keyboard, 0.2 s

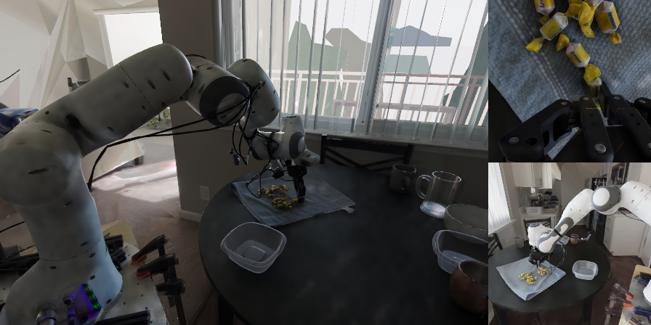R 233 547 912, 19 98 0, -2 0 100, 14. Camera 570, 0 39 92, 100 -1 0

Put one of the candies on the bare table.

> a1 r28 s4 q1 x14
